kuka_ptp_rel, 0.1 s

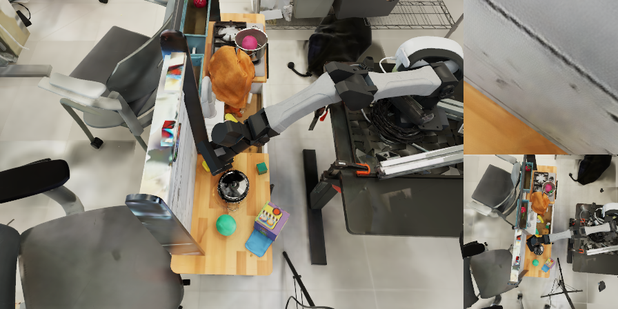R joints 17 173 137 -9 1 -25, 640 177 149, 69 20 -69, 54 -78 31, 50. Camera 541 588 1033, 3 -45 -89, -100 -7 0

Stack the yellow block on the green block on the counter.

GRIP(49.6)
